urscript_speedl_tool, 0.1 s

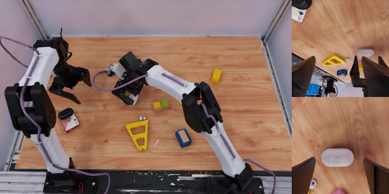R -91 897 540, -45 87 19, 39 0 92, 91. L -279 815 500, 9 100 -4, 39 1 92, 85. Camera 943, -2 86 50, 100 3 0

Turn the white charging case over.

speedl(in_tool([-0.053, 0.071, -0.121, -0.05, -0.18, -0.09]), a=5) # right
rq_move(0) # right
speedl(in_tool([0.000, 0.000, 0.000, 0.00, 0.00, 0.00]), a=5) # left
rq_move(17) # left
